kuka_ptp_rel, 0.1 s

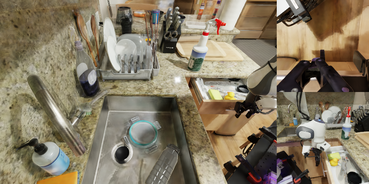R joints 3 13 -18 -161 33 167 -11, 302 -121 76, -7 6 -100, 60 80 1, 55. Camera 281 604 673, 58 -43 -69, -58 -81 1

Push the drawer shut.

PTP_REL {A1 -0.66, A2 0.25, A3 0.65, A4 0.12, A5 0.42, A6 0.27, A7 -0.35}
GRIP(54.8)
